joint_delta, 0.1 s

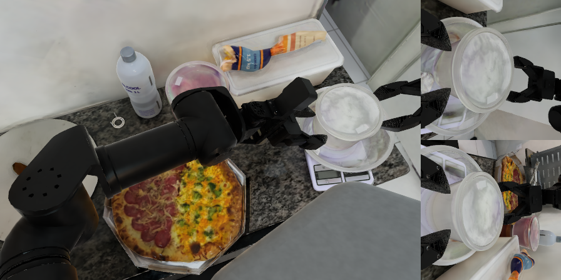R joints 17 -81 4 -72 -58 -26 82, 356 -433 127, 21 85 -49, 97 -23 0, 59. L joints -80 9 -98 -87 71 22 -11, 374 -298 114, -4 -86 -51, -100 4 1, 59. Camera 151 62 754, 39 -14 -91, -33 -94 0

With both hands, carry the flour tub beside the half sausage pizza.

R592412510481404432472496 L489500518480510504504496
